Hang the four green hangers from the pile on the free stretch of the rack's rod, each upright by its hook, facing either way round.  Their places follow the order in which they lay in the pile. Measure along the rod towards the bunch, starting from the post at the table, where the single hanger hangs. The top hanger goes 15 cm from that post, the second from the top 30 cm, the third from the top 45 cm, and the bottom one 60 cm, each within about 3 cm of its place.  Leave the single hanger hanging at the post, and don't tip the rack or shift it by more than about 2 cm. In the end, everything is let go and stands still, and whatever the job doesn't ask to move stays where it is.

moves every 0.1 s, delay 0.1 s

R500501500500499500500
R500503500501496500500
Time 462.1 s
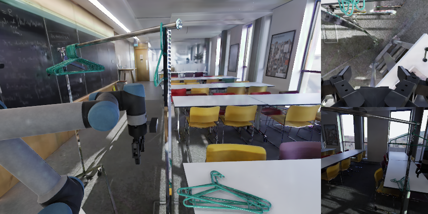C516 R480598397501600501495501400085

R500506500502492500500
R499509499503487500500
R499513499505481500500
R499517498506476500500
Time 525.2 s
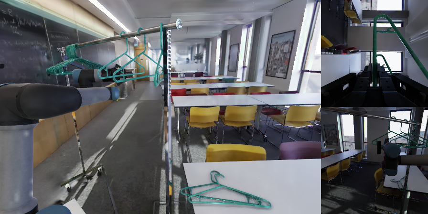C516 R459518493596502527502400502008

R500500500500499500514
R499500500500499499514
R498500500500499499514
R497499500500500500514
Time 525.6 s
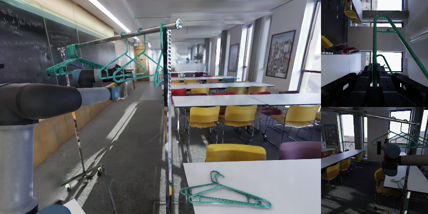C516 R459518493596502527502400502013

R495499501500500500505
R494499501
R494499501
R493499501
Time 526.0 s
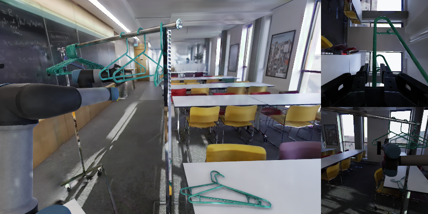C516 R458518493596502527502400502022

R494499501
R495499501
R495499501
R495499501
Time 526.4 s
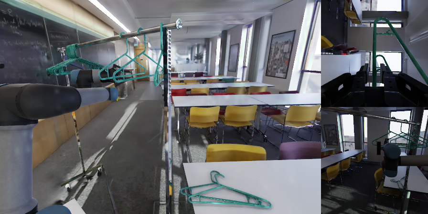C516 R457518493596502527502400502022

R496499501
R496499501
R497499501
R497499501
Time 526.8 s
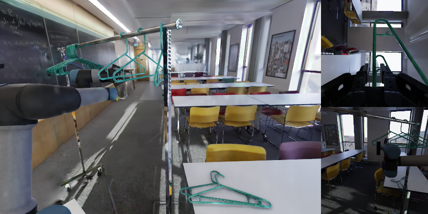C516 R455518493596502527502400502022

R497499501
R497499501
R496499501
R496499501
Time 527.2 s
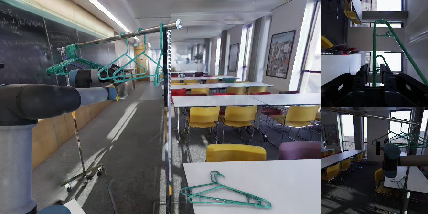C516 R454518493596502527502400502022

R496499501
R497499501
R498499501
hold
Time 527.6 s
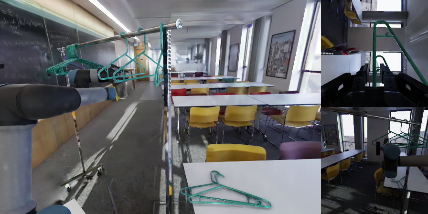C516 R453518494596502527502400502022

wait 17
R500505501496498500500
R500519503485494500500
R498543504470488502500
R494573500453482504500
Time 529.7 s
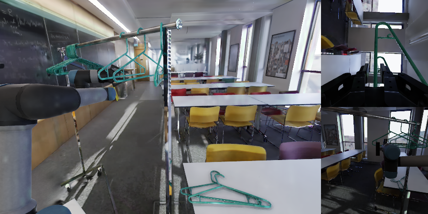C516 R453520494596503529502400507022

R489607490440477507500
R482636474433473511500
R484614473447479509500
R480622459448479512500
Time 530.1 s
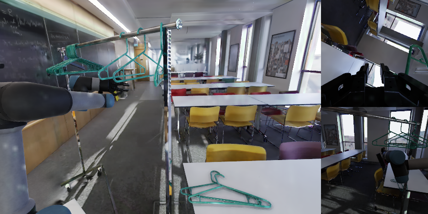C516 R451542494589523539500413550022

R478616452454481512500
R480599454462485511500
R485571464473489508500
R490544475484494505500
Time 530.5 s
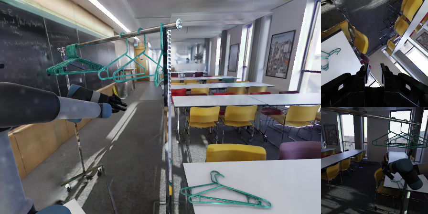C516 R446570484580546539497439579022

R495522486492497503500
R497509492496499502500
R499503496
R499500497
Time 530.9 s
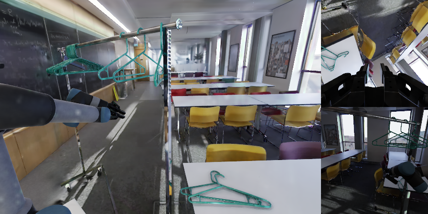C516 R445578480576553537496447585022

R500499498
hold
hold
R505501498499500500500
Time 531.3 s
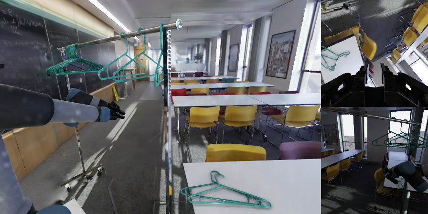C516 R445578479576554536496448585022

R516506494495500500500
R534514485488500502500
R555524473480500504500
R574534458472500508500
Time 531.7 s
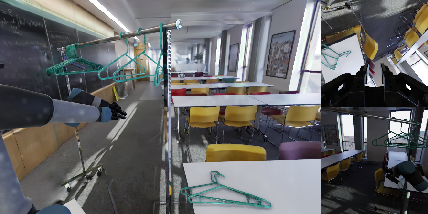C516 R448579477576555534496451587022

R589544440465500512500
R597552421461500518500
R576542434469500516500
R573545420469499521500
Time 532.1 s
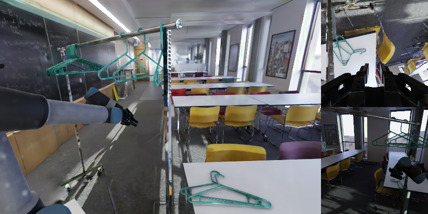C516 R468589465571569517500476597022

R567547406471499526500
R563552388471498533500
R547542408478498527500
R536542401482498532500
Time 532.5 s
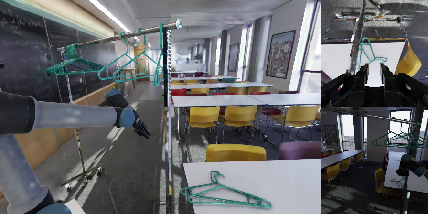C516 R486600444555583498501502600022

R524540398486498535500
R514539392491498539500
R503537393496498540500
R493532401501499539500
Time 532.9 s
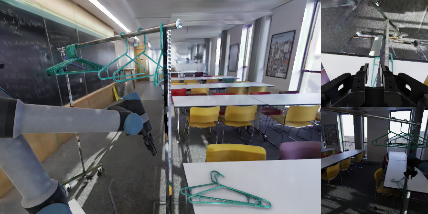C516 R493610419530594486497516599022

R485525415506500535500
R482519431509500530500
R482513448509501524500
R486509464508501517500
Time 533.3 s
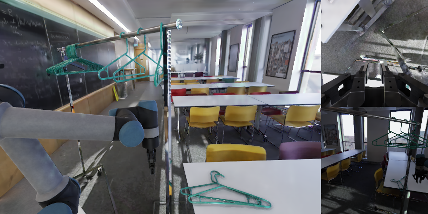C516 R491616397500599488492512599022

R490505478506500511500
R495503488504500506500
R497502494502500503500
R499501498
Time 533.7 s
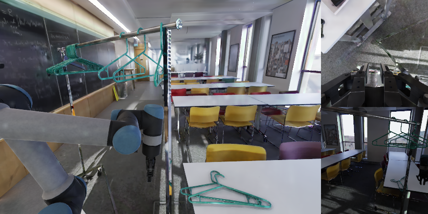C516 R488618390489599493492506600022

hold
hold
R503500501
R510497502500500502500
R521493505500500504500
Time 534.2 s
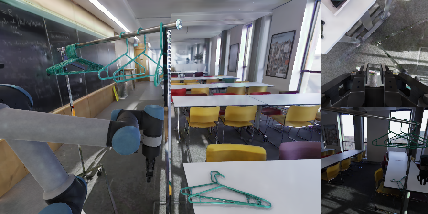C516 R488618390488599494492505600022

R534489509501501507500
R549486513501501509500
R563486517501502512500
R576488521502502514500
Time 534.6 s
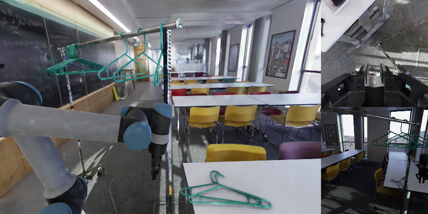C516 R495616392483598494492504600022

R587494523502503516500
R596501525502503518500
R602511526502504520500
R605522526502504521500
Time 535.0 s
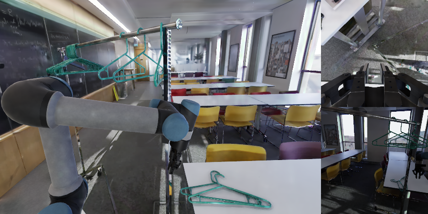C516 R514613397470595496494502600022

R605534525502505521500
R603546524502505521500
R597557522502505521500
R589566520502505521500
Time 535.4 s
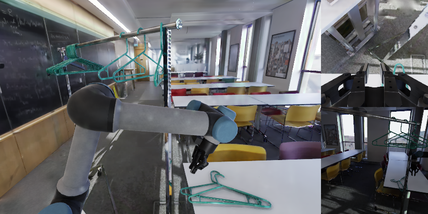C516 R539619403454589499497499600022

R579573518502506520500
R568576516502505519500
R557576513501505517500
R546573511501505516500
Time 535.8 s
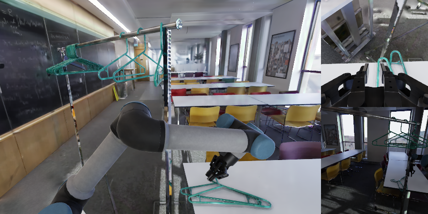C516 R559635408440580503502498600022

R536566508501504513500
R526556506501503511500
R517542504500502508500
R510529503500502505500
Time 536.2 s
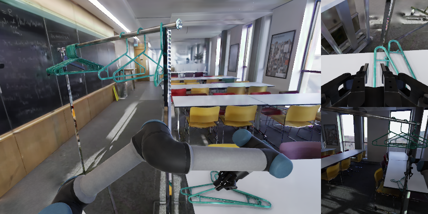C516 R568650410431572506506497600022

R506518502500501503500
R503511502
R502507501
R501505501
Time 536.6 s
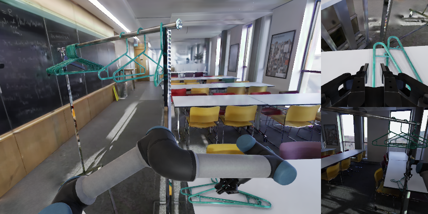C516 R570655411429570507507497600022

R501504501
R501504500
R500503500
hold
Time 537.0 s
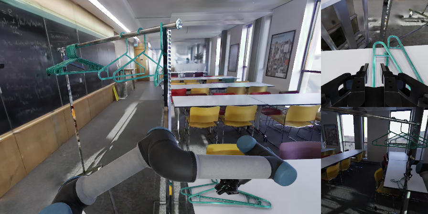C516 R570656411429570507507497600022

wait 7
R501498500
R501498500
R501498501
R501498501
hold
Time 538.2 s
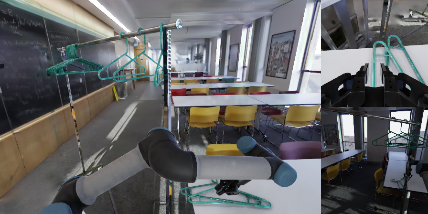C516 R570656411429570507507497600022

hold
hold
hold
hold
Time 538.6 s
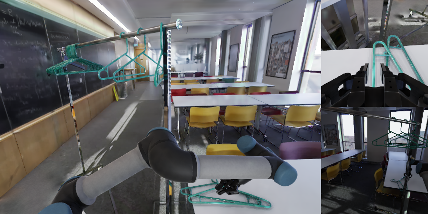C516 R571656411429570507507497600022

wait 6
R500515500498500500500
R500541499496501500500
R500554499494501500500
R500548499495501500500
R499535499496501500500
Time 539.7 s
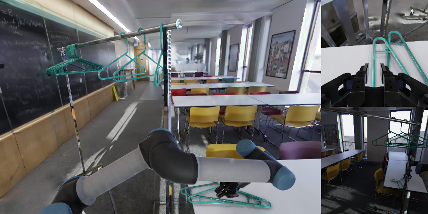C516 R571663411429570505508500600022

R499521499
R499511499
R500506499
R500503499
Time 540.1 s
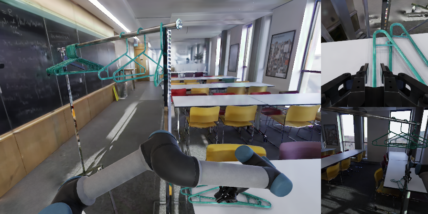C516 R571669411429570504508502600022

hold
hold
hold
hold
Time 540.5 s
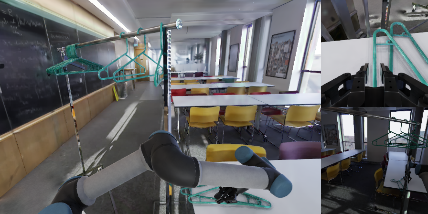C516 R571670411429570504508503600022

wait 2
R500504500
R500509500
R500510500
R500510500
R500509500
R500507500
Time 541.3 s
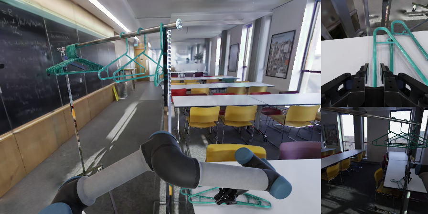C516 R570672411429570504508503600022

R500505500
R500503500
R500502500
hold
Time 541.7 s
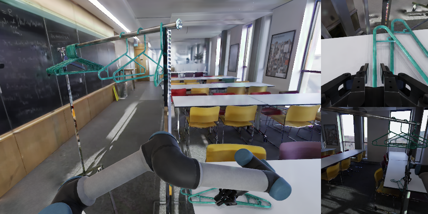C516 R570673411429570504508503600022

R500501500
R500501500
hold
R500501500500500500478
R500501500500500500478
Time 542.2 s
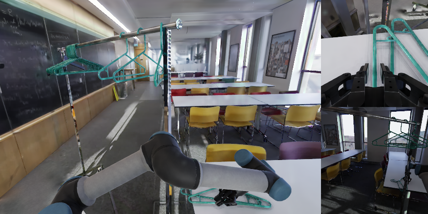C516 R570674411429570504508503600022

R500501500500500500478
hold
R500500500500500500491
R500499500500500500491
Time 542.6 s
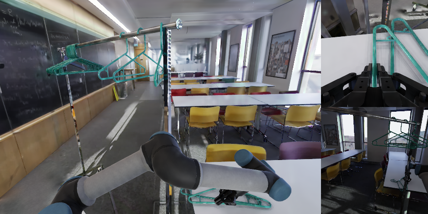C516 R570674411429570504508503600008

R500493500500500500491
R500487500
R500481500
R501476500
R502472500
R502472500
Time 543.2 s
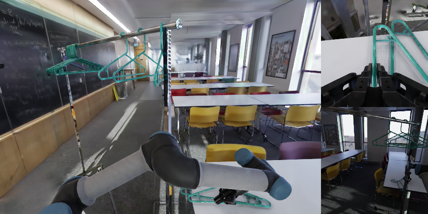C516 R570672411428570504508503600008

R502477501
R502482501
R502486501
R502489500
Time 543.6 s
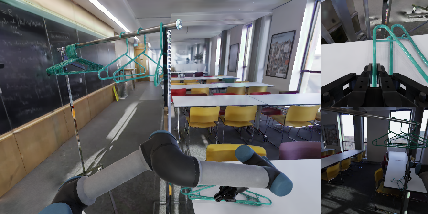C516 R570668411428570504508503600008

R502491500
R502494500
R501497500
hold
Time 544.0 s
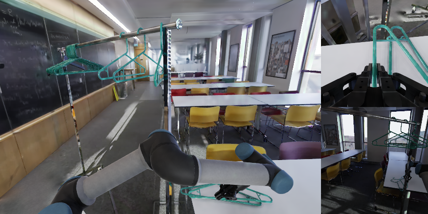C516 R570665411429570504508503600008

hold
hold
R500502500
R500502500
R500502500
R500502500
R500502500
R500502500
R499502500
R499502500
R499502500
R499502500
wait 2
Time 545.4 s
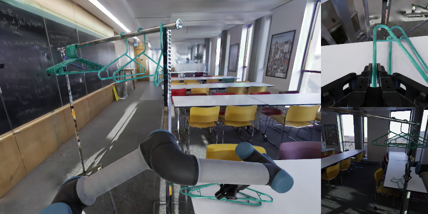C516 R571665411429571504508503600008

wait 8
R499497499
R495488497497501500491
R488474494494502499491
R478457489490504498491
R467439484486506497491
